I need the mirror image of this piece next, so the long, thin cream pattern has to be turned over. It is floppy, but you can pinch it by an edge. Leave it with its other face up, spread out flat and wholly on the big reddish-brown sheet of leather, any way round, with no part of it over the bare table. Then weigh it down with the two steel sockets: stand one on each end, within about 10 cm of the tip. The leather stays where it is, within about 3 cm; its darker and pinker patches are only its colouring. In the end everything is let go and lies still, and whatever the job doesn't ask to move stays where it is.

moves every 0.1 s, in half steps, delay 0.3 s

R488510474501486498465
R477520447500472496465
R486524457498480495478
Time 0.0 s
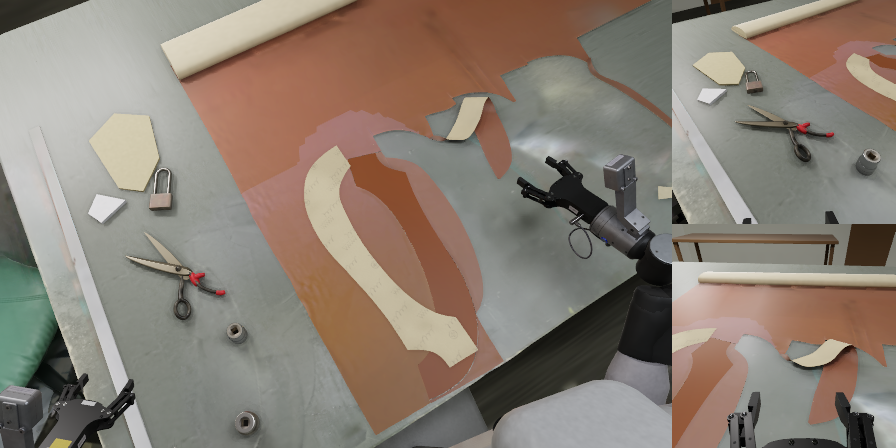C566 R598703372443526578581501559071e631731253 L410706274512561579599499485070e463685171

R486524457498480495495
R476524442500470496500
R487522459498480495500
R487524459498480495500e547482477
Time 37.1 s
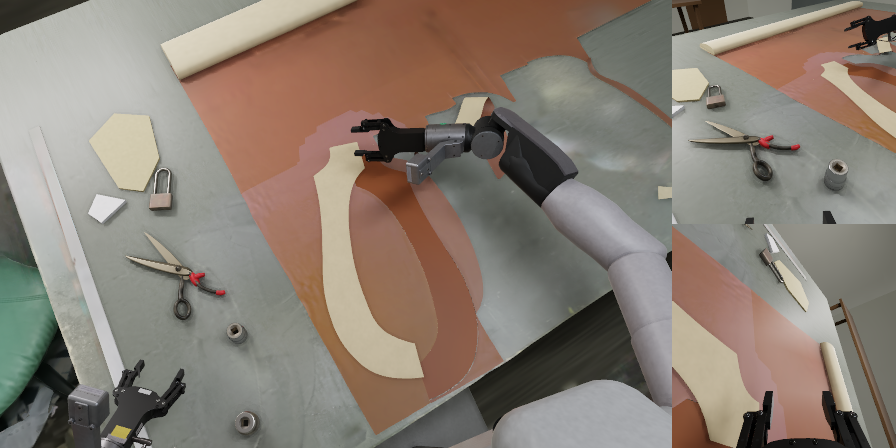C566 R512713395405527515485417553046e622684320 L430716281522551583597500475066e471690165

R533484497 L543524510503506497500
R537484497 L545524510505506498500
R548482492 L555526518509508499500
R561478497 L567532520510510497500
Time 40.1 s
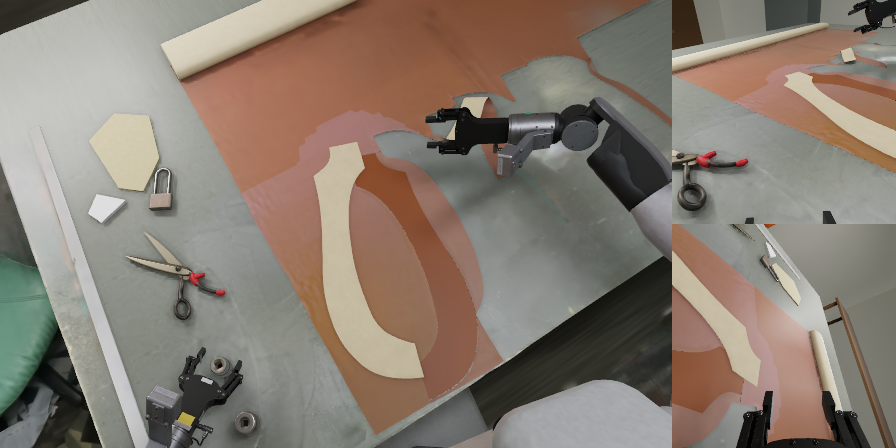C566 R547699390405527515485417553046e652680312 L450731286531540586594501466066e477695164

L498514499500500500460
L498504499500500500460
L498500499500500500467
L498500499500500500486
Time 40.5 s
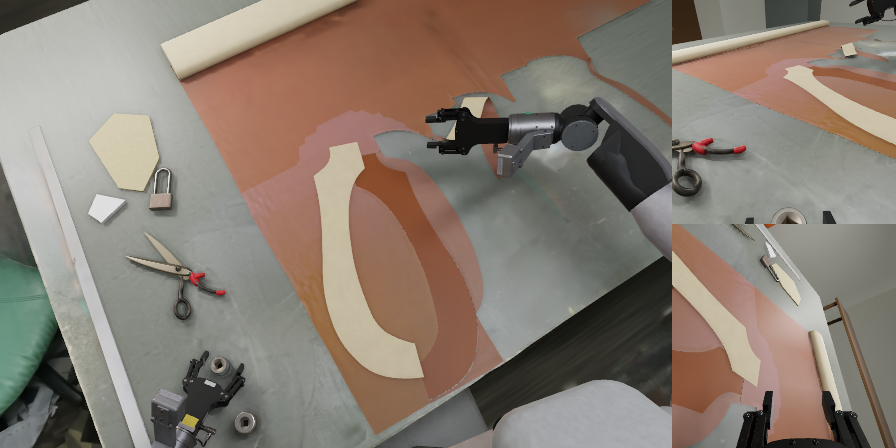C566 R547699390405527515485417553046e652680312 L450735286531540586594500466053e478696164

L498500499500500500486
L498500499500500500486
L498482499
L500464500
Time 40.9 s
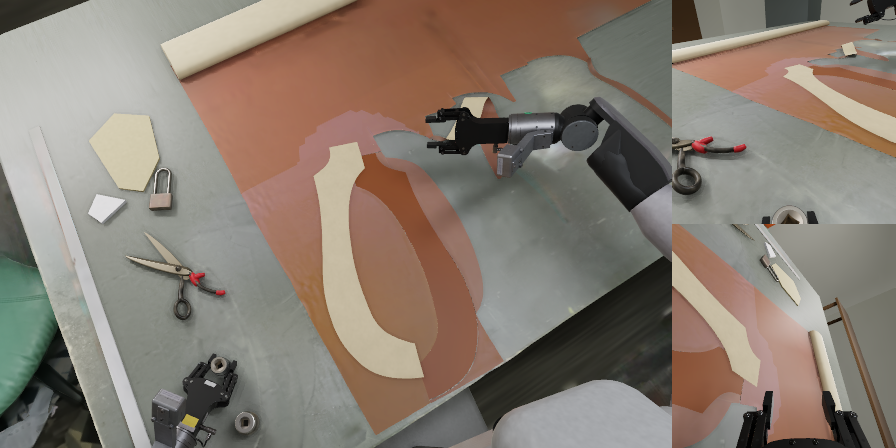C566 R547699390405527515485417553046e652680312 L450735286531540586594500466035e477696164

L502432501
L502412501
L499440502
L502480501
hold
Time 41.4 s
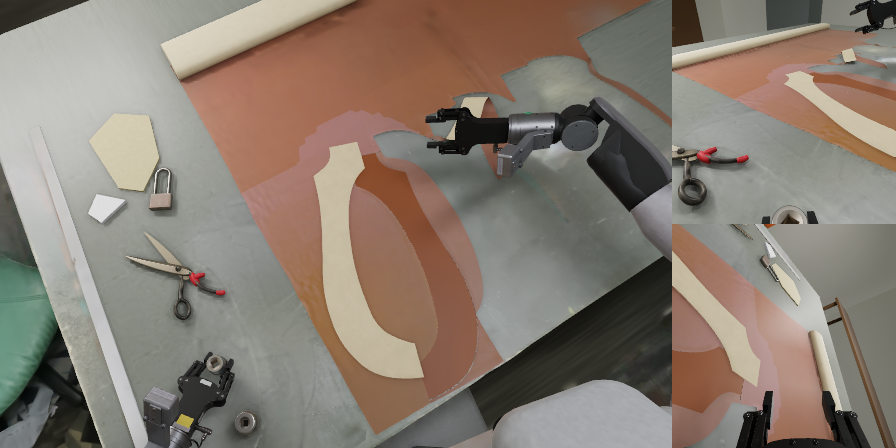C566 R547699390405527515485417553046e652680312 L450724286531540586594499466035e477695163

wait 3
L532498501500508500490
L561498503500518500490
L571500505500520500490
L571500505500520500490
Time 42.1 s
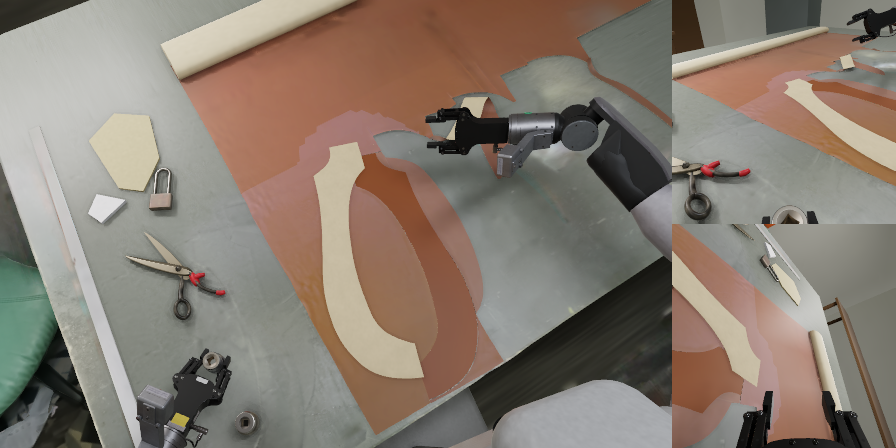C566 R547699390405527515485417553046e652680312 L452721286533540586593500464035e477693163

L575500504500522500490
L573500505500522500490
L573500505500522500490
L575498504500522500490
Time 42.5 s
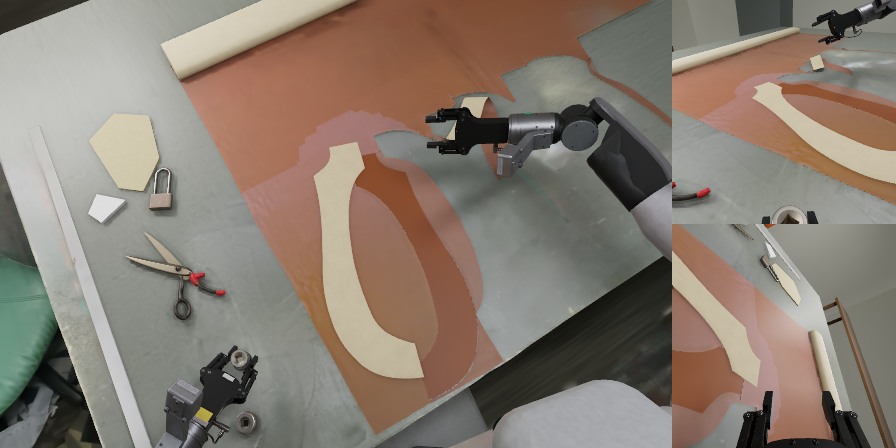C566 R547699390405527515485417553046e652680312 L466721287545540580587500451035e476692163

L573496505500522500490e476482508
L573498505500522500490e471480510
L575500504499522502490
L571500503500520500490
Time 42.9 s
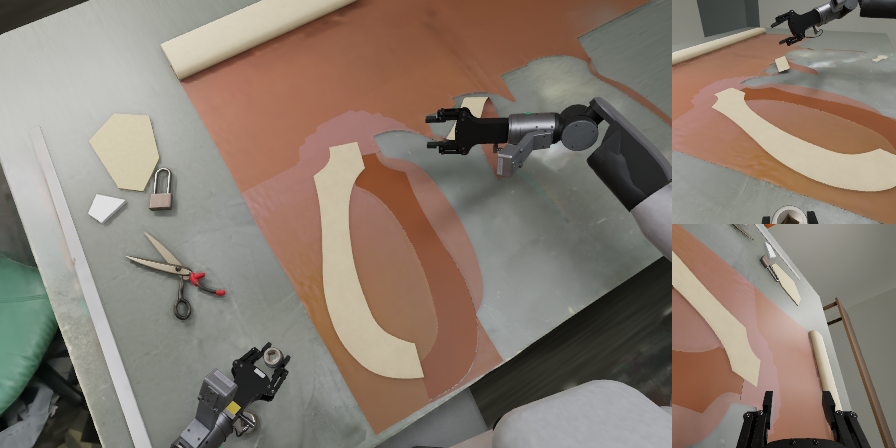C566 R547699390405527515485417553046e652680312 L481721288556540572579500438035e473691164

L571498505500522500490
L574498506500522500490
L573496505500522500490
L573496504500522500490
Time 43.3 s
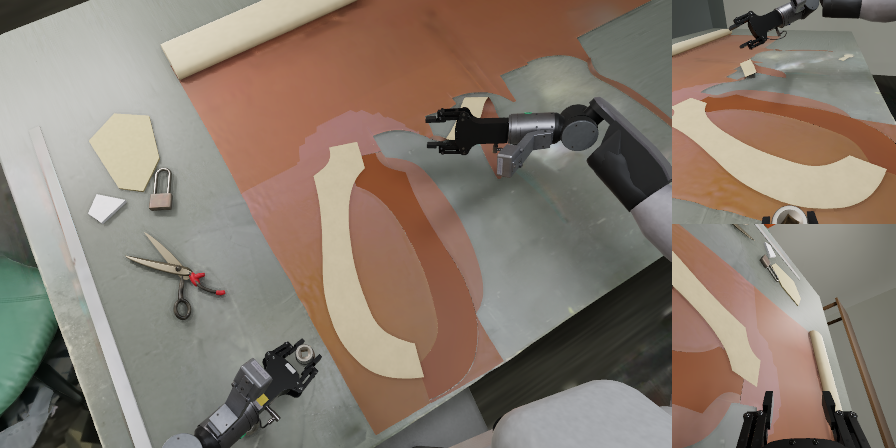C566 R547699390405527515485417553046e652680312 L495721289566541563569500428035e467688167

L573498504502522501490
L571498503502520501490
L569510504500514500490
L569522504500510500490
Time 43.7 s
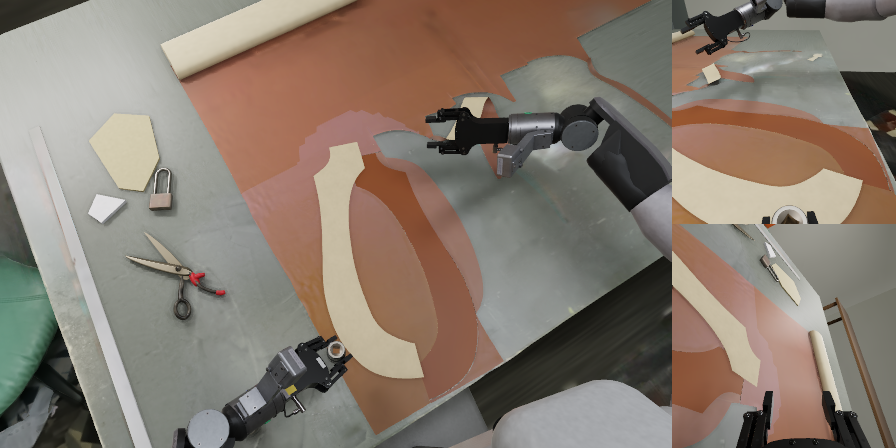C566 R547699390405527515485417553046e652680312 L508721290574541554559500419035e462686172

L555522501500508500490
L544520501
L537524503
L533522502
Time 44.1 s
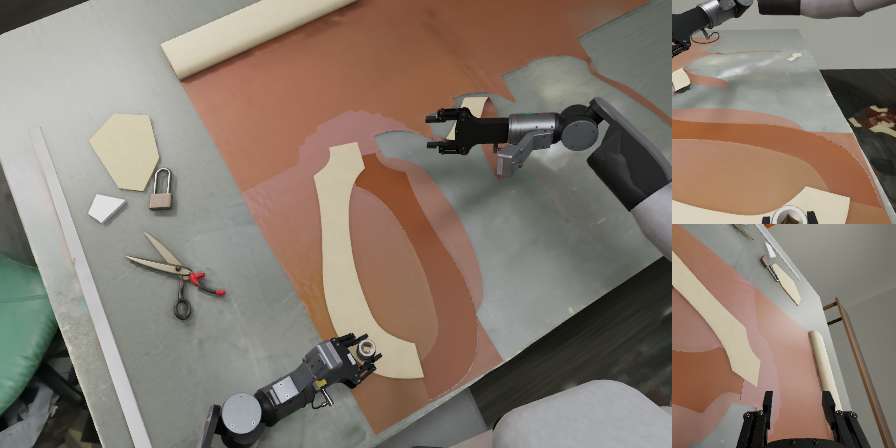C566 R547699390405527515485417553046e652680312 L521724291578541547552500414035e457686179

L529516502
L523512502
L515504501
L506506502
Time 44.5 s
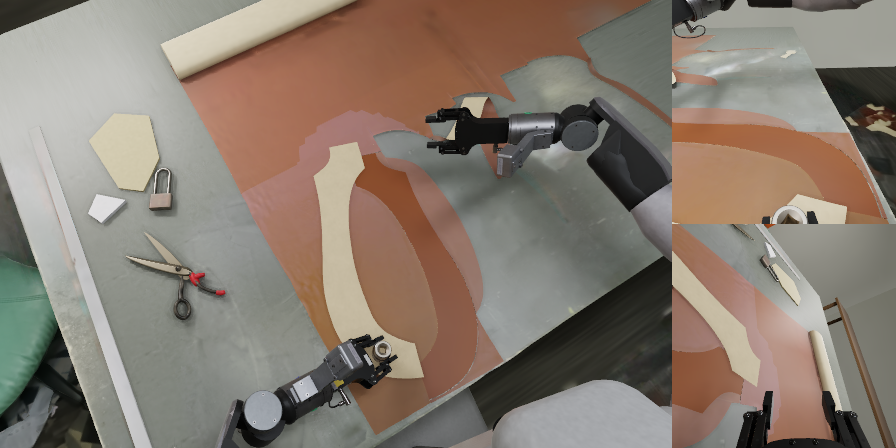C566 R547699390405527515485417553046e652680312 L528730291578541546551500414035e457690181

L501510503
L499512502
L500512500
L500512500
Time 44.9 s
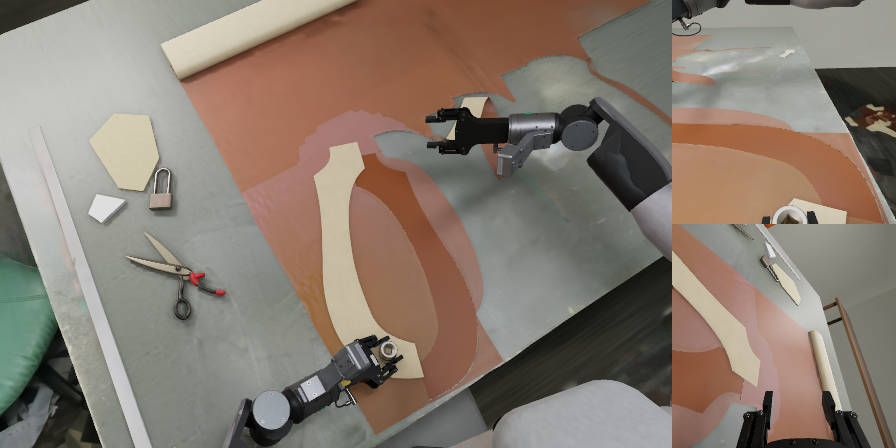C566 R547699390405527515485417553046e652680312 L530731291579541546551500414035e458692182

L500510500
L502508501
L502504501
hold
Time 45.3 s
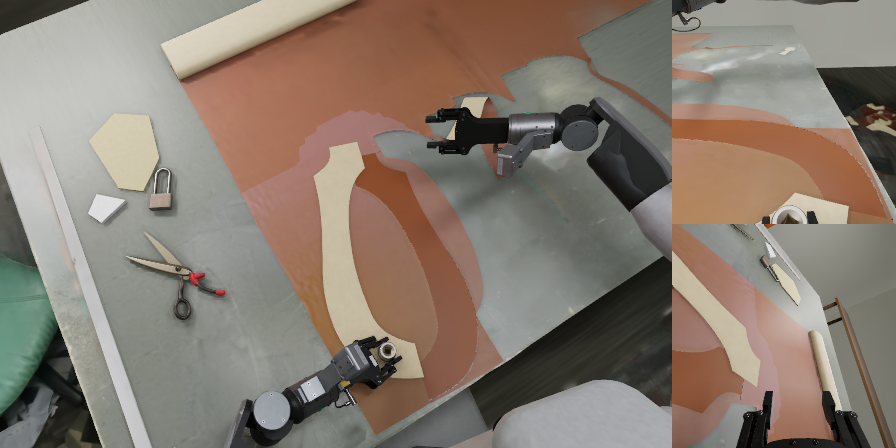C566 R547699390405527515485417553046e652680312 L530734291579541546551500414035e459693182

hold
hold
L500500500500500500532
L500500500500500500532
L500502500500500500523
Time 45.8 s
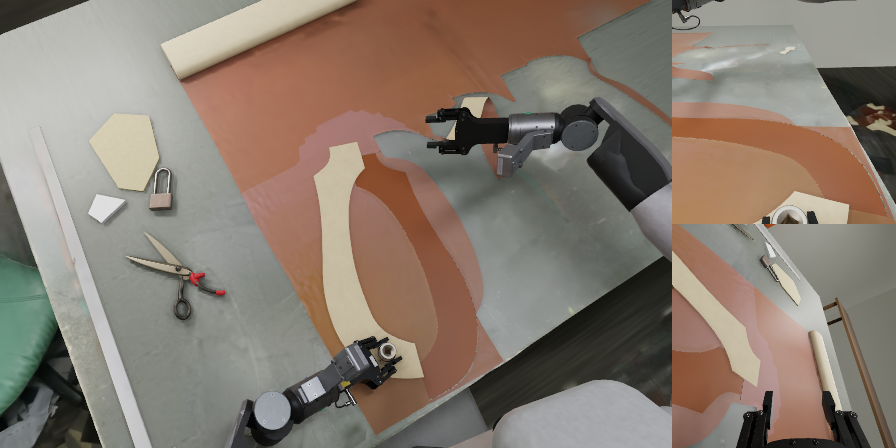C566 R547699390405527515485417553046e652680312 L530734291579541546551500414035e459693182

L500502500500500500505
hold
hold
hold
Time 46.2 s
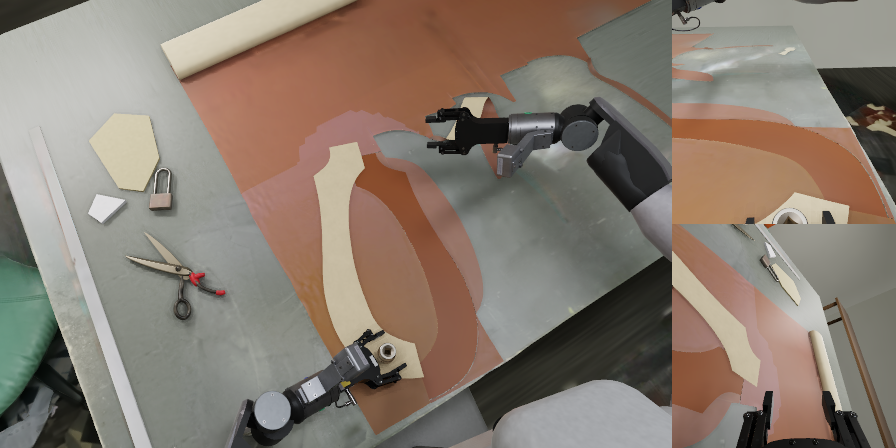C566 R547699390405527515485417553046e652680312 L530734291579541546551500414065e458692181

L481460489
L463420480
L451432471501498496500
L446462467501494492500
L442478468499488491500
L436490472502484488500
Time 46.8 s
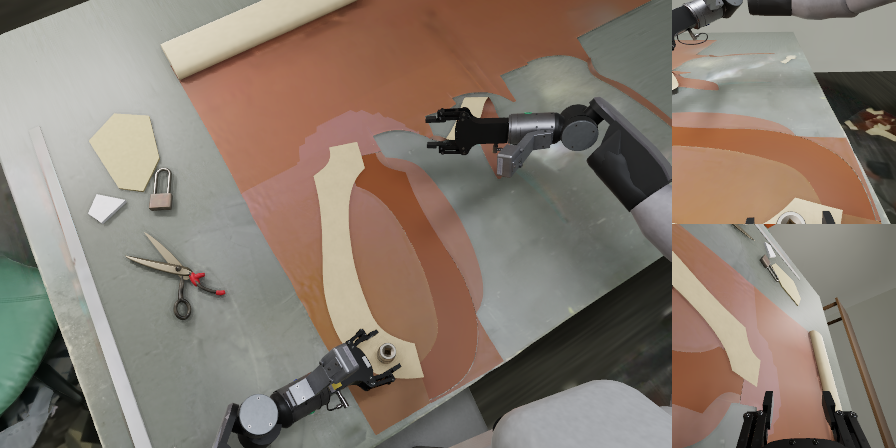C566 R547699390405527515485417553046e652680312 L524722288580538547551500414065e458686177

L434502471504484484500
L430508470501482481500
L456506482500488489500
L456508480500488494500
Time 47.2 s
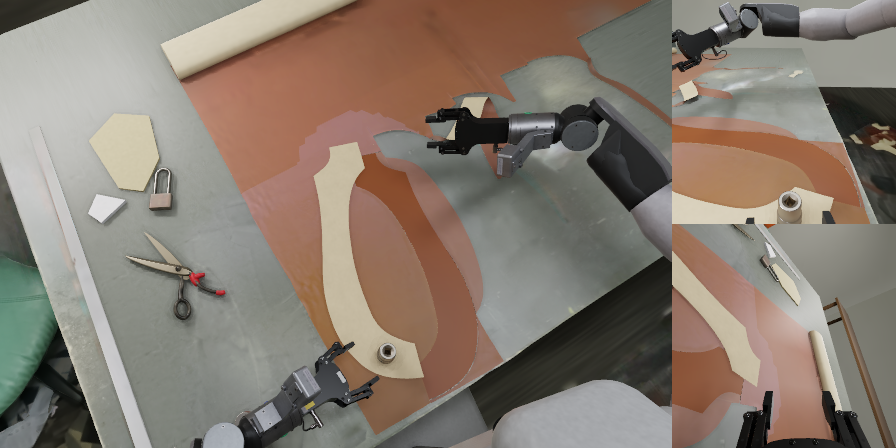C566 R547699390405527515485417553046e652680312 L514719283579532553556497417065e465684167

L447506470500486494500e527482472
L431510466499480491500e529476468
L460508477498488495500
L460508475497486503500
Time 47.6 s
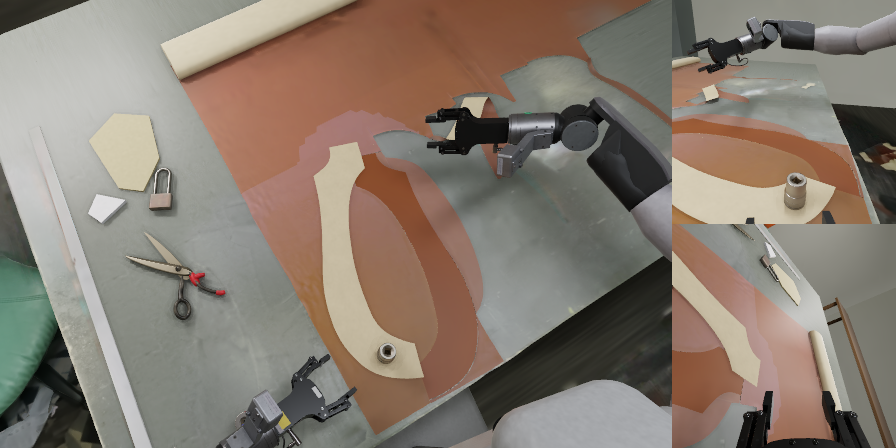C566 R547699390405527515485417553046e652680312 L502720277575524561565493424065e473684160

L449506464496484505500
L439508458495480507500e538468467
L462506475497486503500e518470481
L464506472496486505500
